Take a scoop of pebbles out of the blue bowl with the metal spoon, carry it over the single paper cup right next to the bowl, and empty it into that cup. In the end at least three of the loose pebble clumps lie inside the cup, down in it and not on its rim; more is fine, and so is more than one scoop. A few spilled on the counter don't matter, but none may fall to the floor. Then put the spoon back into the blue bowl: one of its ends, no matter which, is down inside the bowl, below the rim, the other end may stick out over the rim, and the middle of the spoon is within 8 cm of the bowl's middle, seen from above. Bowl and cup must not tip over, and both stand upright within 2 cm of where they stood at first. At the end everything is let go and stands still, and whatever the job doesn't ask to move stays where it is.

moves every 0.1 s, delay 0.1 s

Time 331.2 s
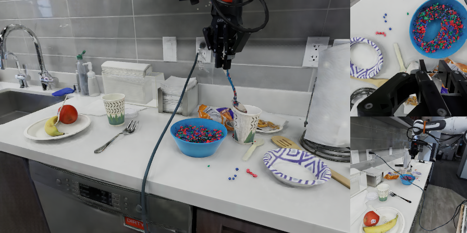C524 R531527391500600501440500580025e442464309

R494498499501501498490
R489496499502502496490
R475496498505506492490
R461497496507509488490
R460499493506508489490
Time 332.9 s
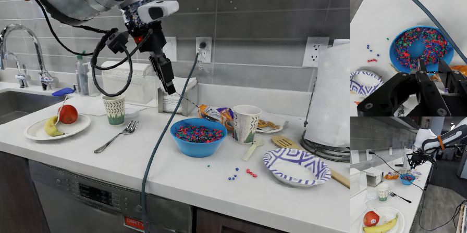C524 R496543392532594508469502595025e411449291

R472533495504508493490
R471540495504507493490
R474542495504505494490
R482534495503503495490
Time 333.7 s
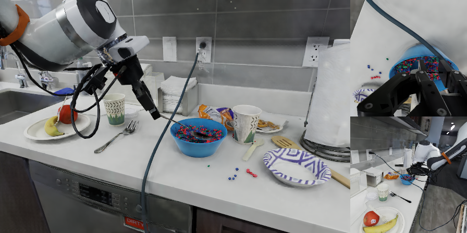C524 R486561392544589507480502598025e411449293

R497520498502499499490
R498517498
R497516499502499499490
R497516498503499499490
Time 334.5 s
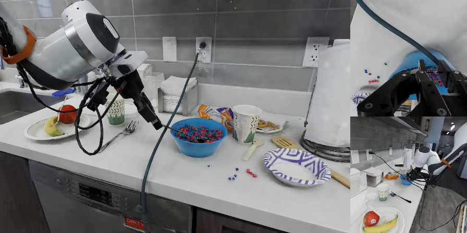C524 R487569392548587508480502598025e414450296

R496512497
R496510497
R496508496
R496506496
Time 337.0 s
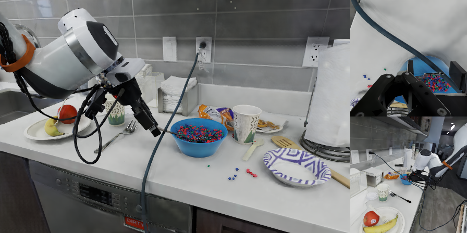C524 R486572391549587510479500598055e415450296

R487471498
R485459496
R484451493
R486456492
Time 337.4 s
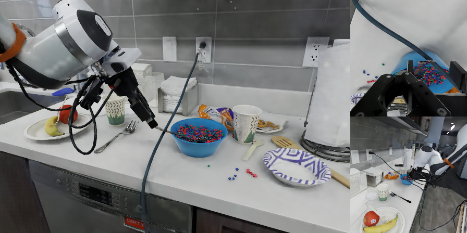C524 R484564392548587512480498598055e410449293

R488464492
R492480492
R495492493497500501500
R497500495497500502500
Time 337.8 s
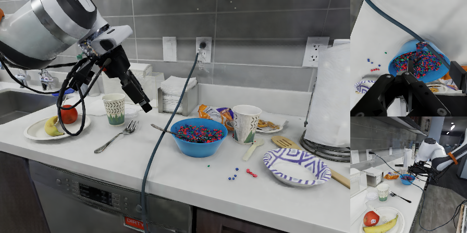C524 R481553391550586512480498598055e403448287

R498502496497500502500
R499502497497500502500
R499501498497500502500
hold
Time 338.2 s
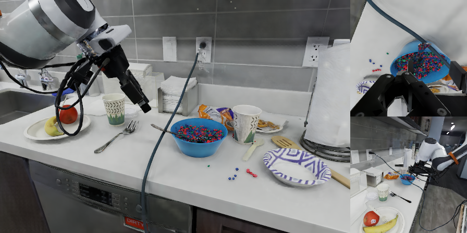C524 R480553390550586511480499598055e402448287

hold
R501498502
R502498502
R502498502
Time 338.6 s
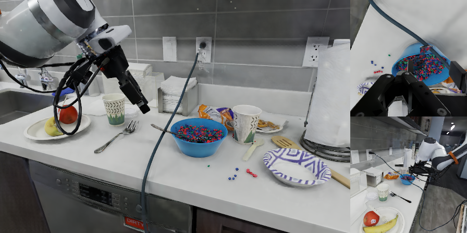C524 R480554389549587510480500598055e402448286

R502500502
R501501502
R500502501
R500502501
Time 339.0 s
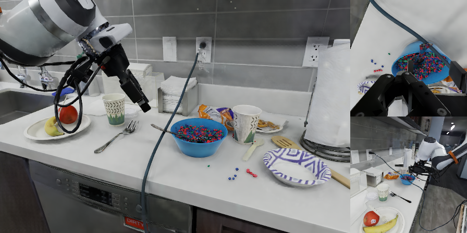C524 R480553390549587510480500598055e402448286

R500502501
R500502501
R500502501
hold
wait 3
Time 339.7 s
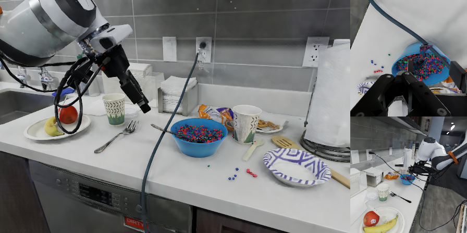C524 R480554390548587510480500598055e402448287

hold
hold
hold
hold
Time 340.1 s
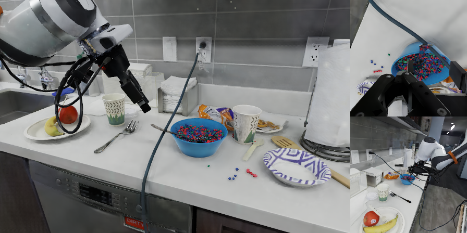C524 R480553390548587510480500598055e402448287

done
